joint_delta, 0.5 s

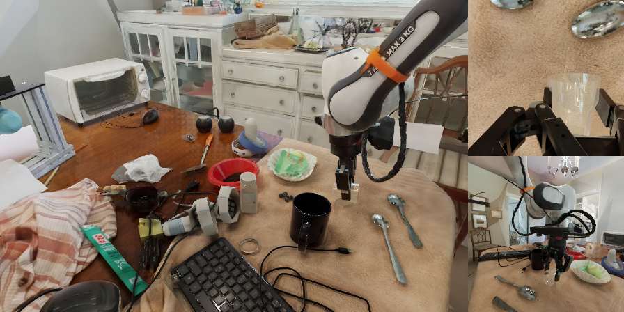R joints 21 21 -34 -132 11 138 -25, 451 -123 55, -22 -1 -98, -7 100 0, 49. Camera 378 533 518, 46 -72 -51, -85 -53 -2

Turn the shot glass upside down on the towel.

R499514503507521503504460
